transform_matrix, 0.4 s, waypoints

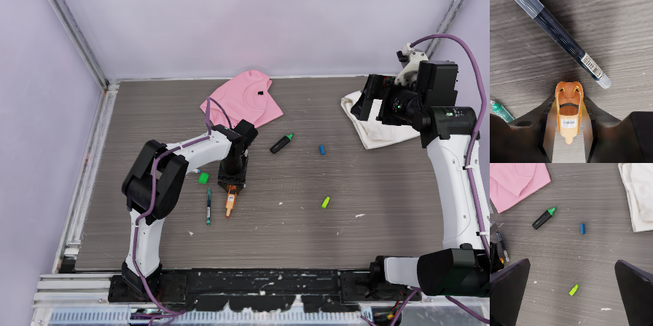R 355 -267 308, 77 24 -59, 9 -96 -27, 89. L 292 83 14, 9 -2 -100, -16 -99 1, 25. Camera -159 15 966, 49 3 -87, 0 -100 -3
right matrix: 0.632 0.091 0.769 0.355 -0.157 -0.957 0.242 -0.267 0.759 -0.274 -0.591 0.308; gripper: 0.089
left matrix: 0.983 -0.159 0.087 0.292 -0.158 -0.987 -0.022 0.083 0.089 0.008 -0.996 0.014; gripper: 0.025

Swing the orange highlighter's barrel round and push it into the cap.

right matrix: 0.589 0.266 0.763 0.339 -0.001 -0.944 0.330 -0.217 0.808 -0.194 -0.556 0.299; gripper: 0.079
left matrix: 0.973 -0.175 0.152 0.297 -0.165 -0.983 -0.078 0.082 0.163 0.051 -0.985 0.061; gripper: 0.000
